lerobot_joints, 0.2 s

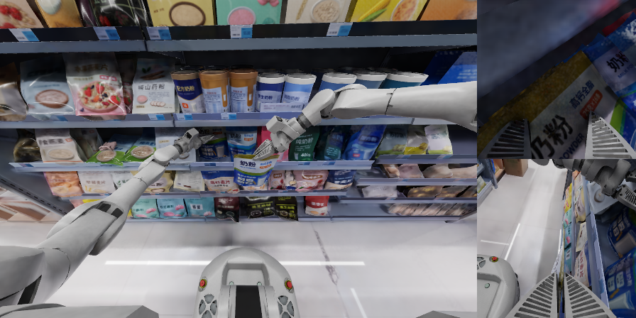R joints 50 -57 -112 -98 51 -11 51, 534 -43 201, 4 66 -75, 99 8 12, 7. L joints 25 36 24 -64 -7 -18 -17, 800 231 197, 89 -44 -8, -41 -71 -57, 83. Base. Camera 55 23 618, 75 2 -66, 1 -100 -2
{"right_j1.pos": 49.9, "right_j2.pos": -57.4, "right_j3.pos": -112.2, "right_j4.pos": -98.2, "right_j5.pos": 50.8, "right_j6.pos": -10.7, "right_j7.pos": 50.6, "right_grip.pos": 5, "left_j1.pos": 24.5, "left_j2.pos": 36.5, "left_j3.pos": 24.2, "left_j4.pos": -63.6, "left_j5.pos": -7.3, "left_j6.pos": -18.2, "left_j7.pos": -17.3, "left_grip.pos": 69, "forward.pos": 0.0, "left.pos": 0.0, "turn_left.pos": 0.0}

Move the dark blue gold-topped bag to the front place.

{"right_j1.pos": 49.9, "right_j2.pos": -57.4, "right_j3.pos": -112.2, "right_j4.pos": -98.2, "right_j5.pos": 50.8, "right_j6.pos": -10.7, "right_j7.pos": 50.6, "right_grip.pos": 0, "left_j1.pos": 29.5, "left_j2.pos": 38.2, "left_j3.pos": 22.6, "left_j4.pos": -74.3, "left_j5.pos": -7.4, "left_j6.pos": -9.2, "left_j7.pos": -13.1, "left_grip.pos": 69, "forward.pos": 0.0, "left.pos": 0.0, "turn_left.pos": 0.0}
